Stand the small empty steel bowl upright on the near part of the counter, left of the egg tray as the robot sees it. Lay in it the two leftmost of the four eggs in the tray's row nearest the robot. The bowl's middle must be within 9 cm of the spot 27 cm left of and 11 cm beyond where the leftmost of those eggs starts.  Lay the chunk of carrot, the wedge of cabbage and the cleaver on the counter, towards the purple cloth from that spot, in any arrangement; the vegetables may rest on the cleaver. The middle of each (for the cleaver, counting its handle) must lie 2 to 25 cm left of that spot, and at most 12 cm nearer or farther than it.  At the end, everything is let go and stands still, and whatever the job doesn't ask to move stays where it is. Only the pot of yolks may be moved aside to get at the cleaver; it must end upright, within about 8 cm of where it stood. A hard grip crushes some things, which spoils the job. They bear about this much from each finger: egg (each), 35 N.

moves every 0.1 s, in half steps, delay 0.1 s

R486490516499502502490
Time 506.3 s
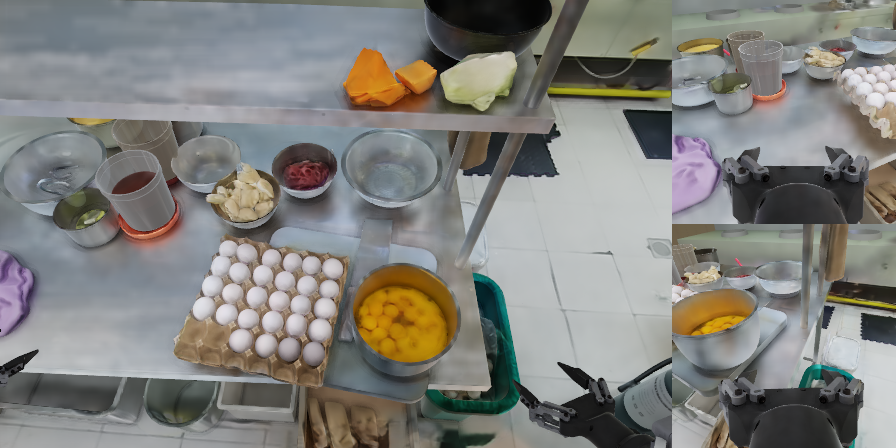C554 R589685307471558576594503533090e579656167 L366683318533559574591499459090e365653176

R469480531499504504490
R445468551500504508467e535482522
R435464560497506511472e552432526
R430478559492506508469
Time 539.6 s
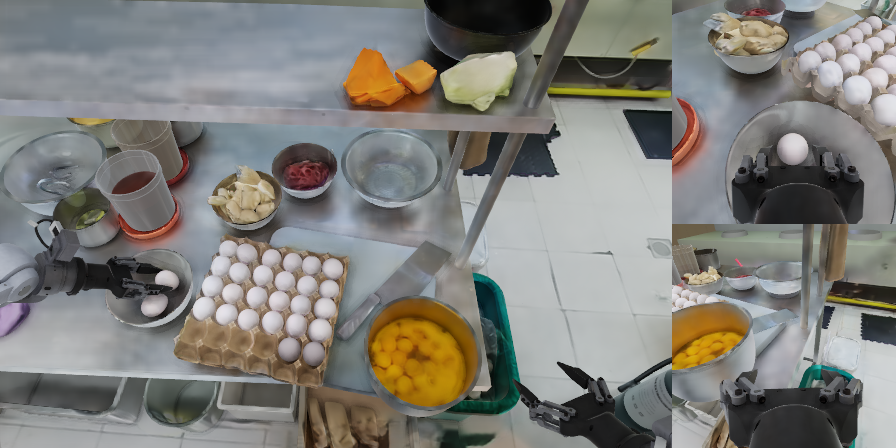C554 R589685307471557576594504533088e581631165 L411712363561572533555491417055e345605267

hold
hold
hold
hold
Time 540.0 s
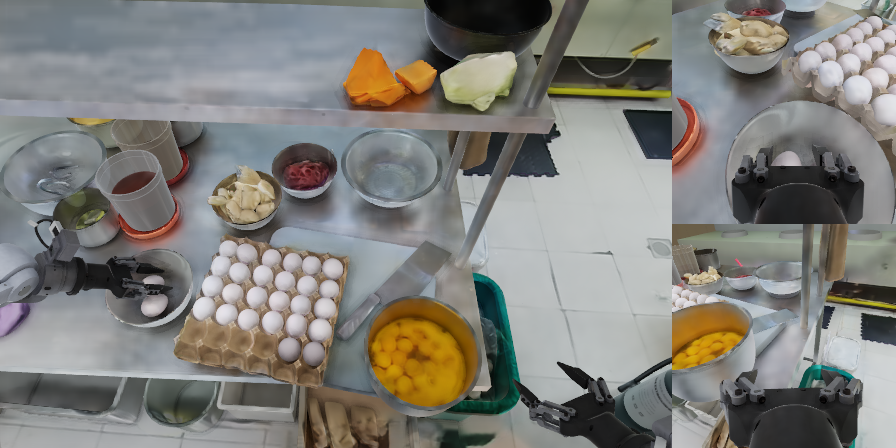C554 R589685307471557576594504533088e581631165 L411712363561572533556491417055e345605267

hold
hold
hold
hold
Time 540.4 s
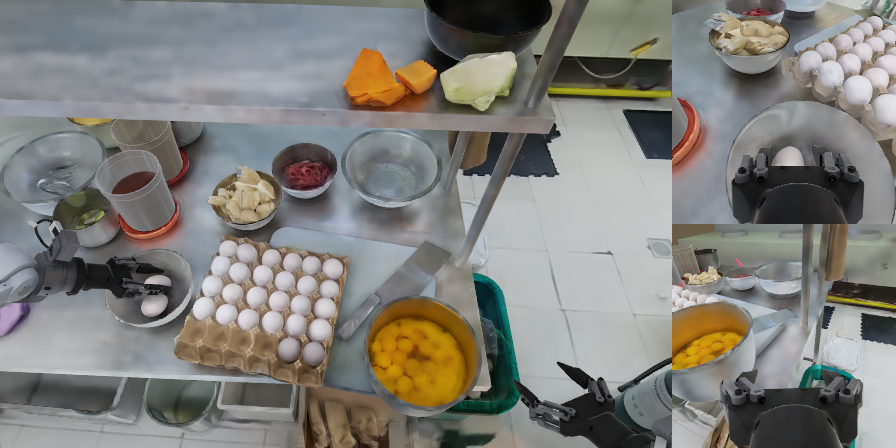C554 R589685307471557576594504533088e581631165 L411712363561572533556491417055e344605267

hold
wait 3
L490478494
L479456489
L476446487
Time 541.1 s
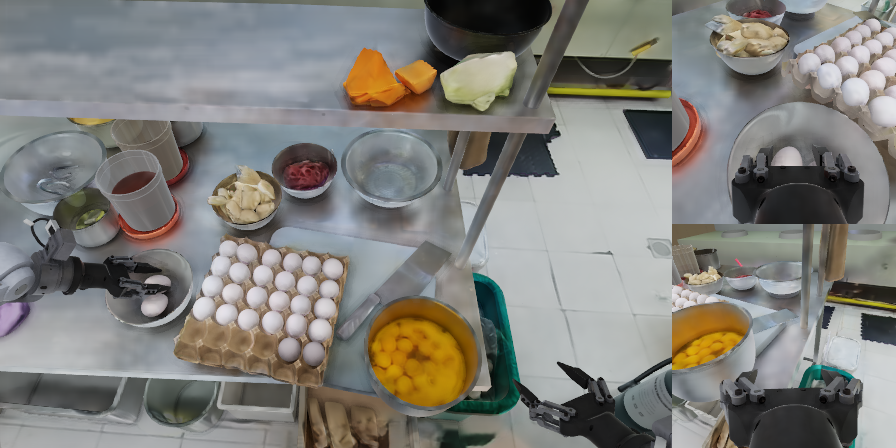C554 R589685307471557576594504533088e581631165 L410709362561572533556491417055e344604264

L480444485
L518446489495498503500
L552450495489494507500
L593448493488496509500e525456525
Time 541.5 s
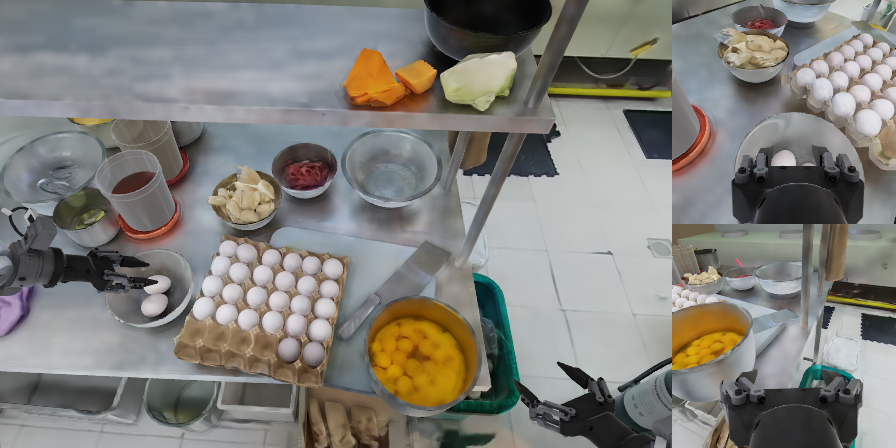C554 R589685307471557576594504533088e581631165 L409699360559574532558489419055e344601258

L613450492488496509500e535448539
L627458488490498509494
L627468486490500511494
L628480484492500510492
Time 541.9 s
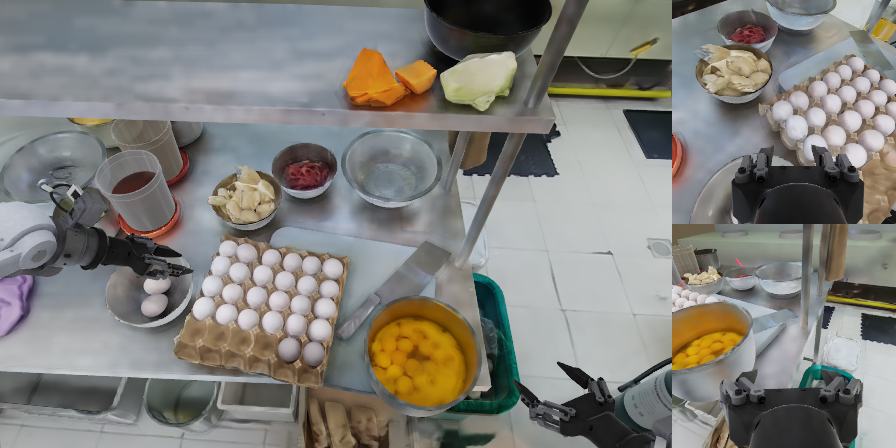C554 R589685307471557576594504533088e581631165 L432688360552580529563486424052e352589266

L628488486494500510495e594424569
L628496484494500510494e608426569
L625500489497500511500
L628504486496502509494
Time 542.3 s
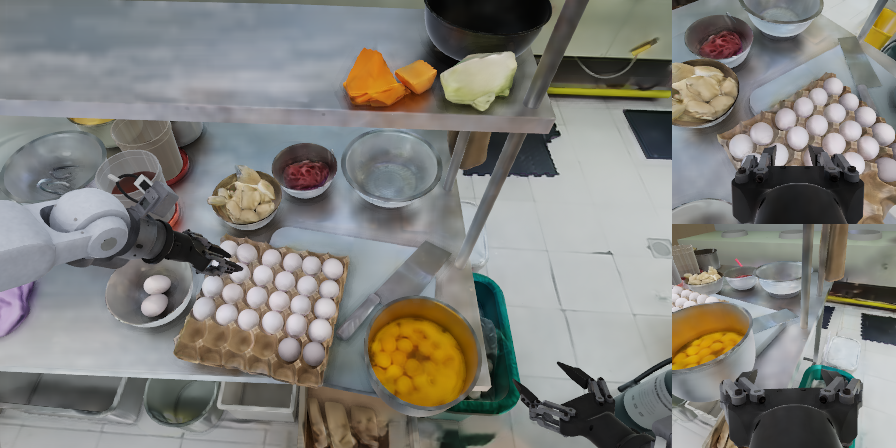C554 R589685307471557576594504533088e581631165 L458685358546584527566487426045e371576279

L630506485498502509495
L628506490500500506495
L629508488500500506500
L627508488500498506500e613492546
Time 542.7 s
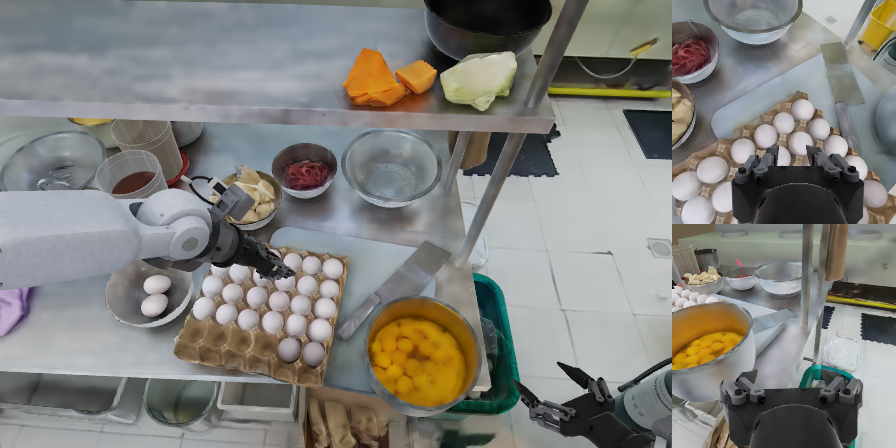C554 R589685307471557576594504533088e581631165 L484686355541587526568489427039e393569291

L629508488499498504500
L622520483495498503500
L614532479493494504500e579546560
L581544479489492505500e547562564
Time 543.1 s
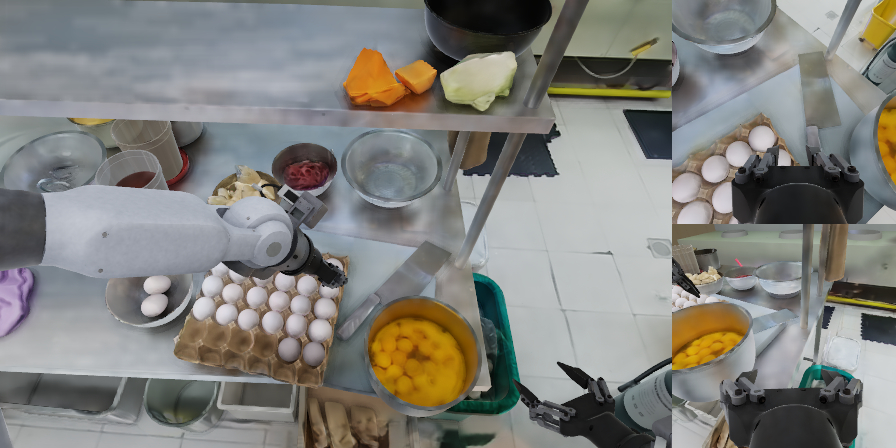C554 R589685307471557576594504533088e581631165 L509689352537590525571490430038e414570299

L559552473482490502500
L531546484484490502500
L516538490488492503500e485576553
L507522496494494501500e475558541
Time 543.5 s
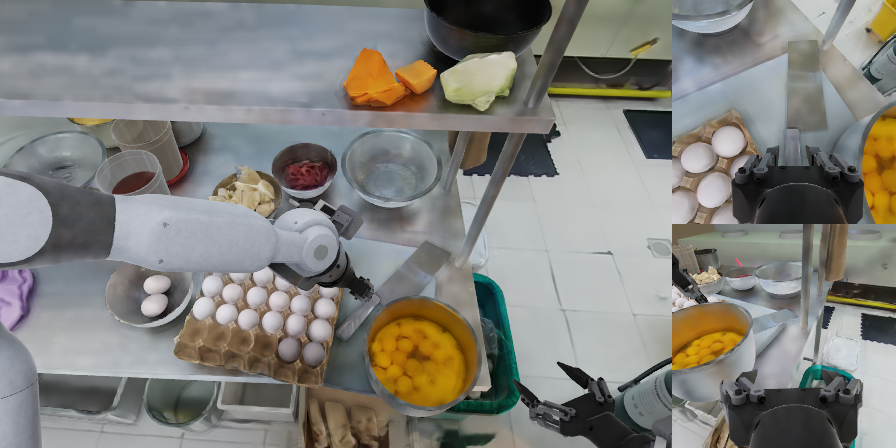C554 R589685307471557576594504533088e581631165 L518698348532593518576486436038e421580309

L511508493
L504498501
hold
hold
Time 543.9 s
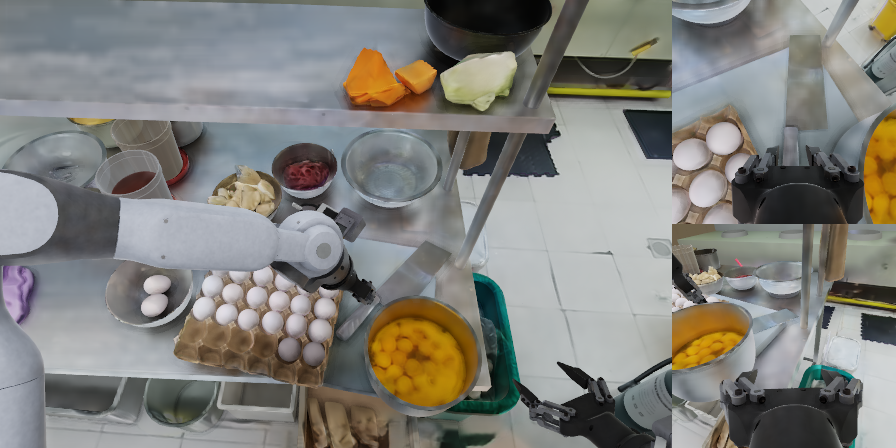C554 R589685307471557576594504533088e581631165 L519700347532593517577485438038e419587314

L508518508500504500500
L514536515500506500500
L516548513e497570538
L517550510e491582539
L519542501
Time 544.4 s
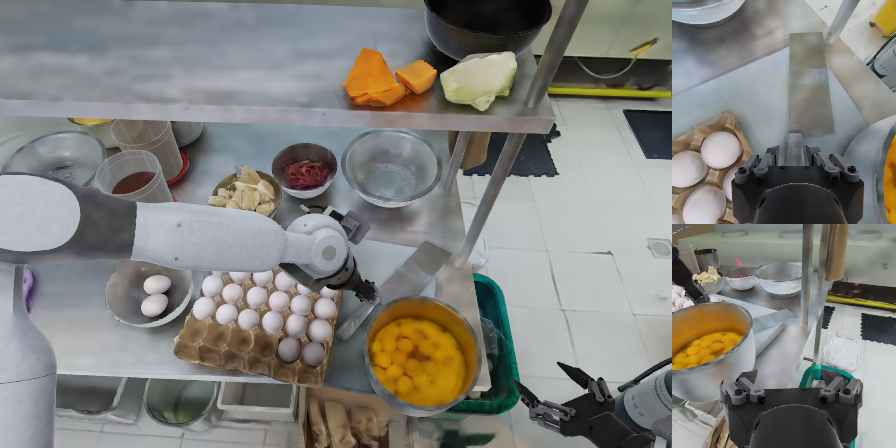C554 R589685307471557576594504533088e581631165 L521707350532593517575486436038e419594317

L515530502
L509516502500500498463e495534512
L504506499500500498463e488528509
L500502498500500500474
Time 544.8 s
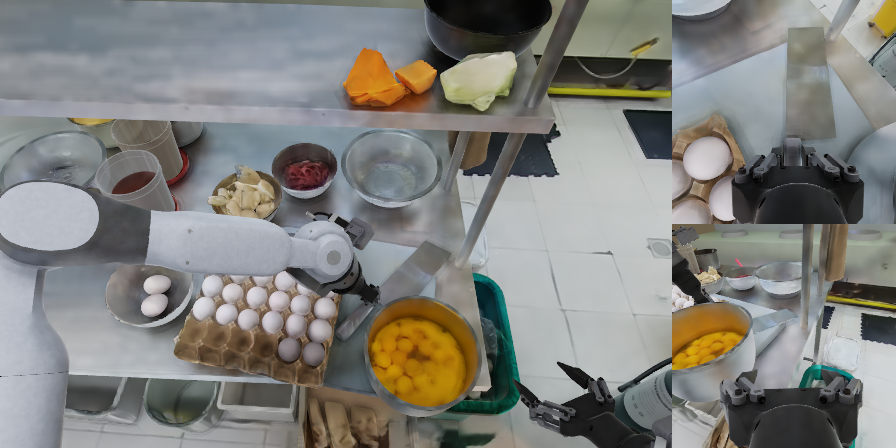C554 R589685307471557576594504533088e581631165 L524711351533593516575484436027e419602321

L500502498500502500474
L500502498500502500474
hold
hold
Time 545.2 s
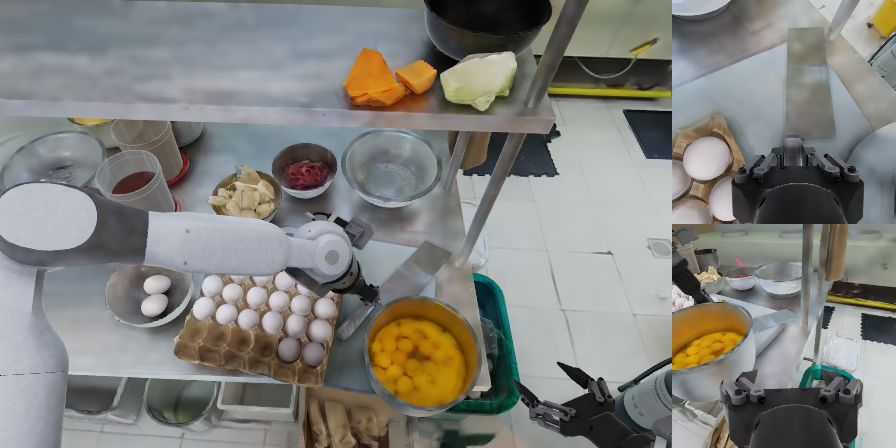C554 R589685307471557576594504533088e581631165 L524711351533593516575484436027e418604322

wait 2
L504490507
L507480519
L516456539505498497490e493512504
L523434558511496493490e486510503
L520420536511490487490
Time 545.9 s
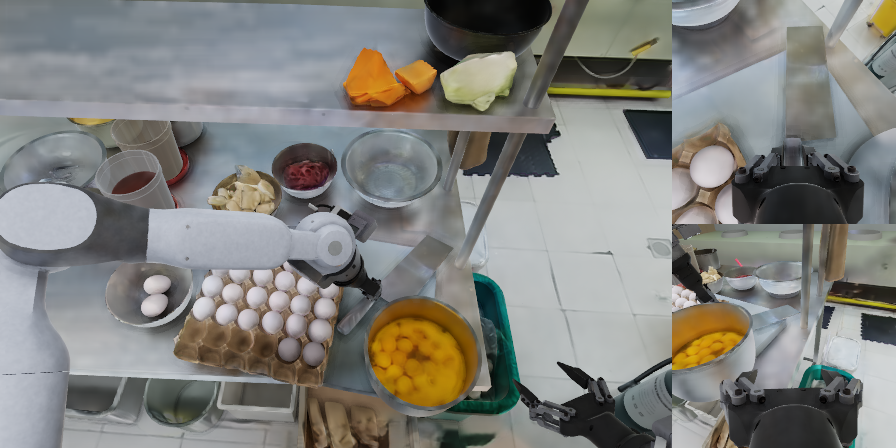C554 R589685307471557576594504533088e581631165 L525707354533593517575485435027e417604322

L511416510510486483490
L484410486507496488490
L463408476504504493490e424478478
L426424486503510497490e404482471
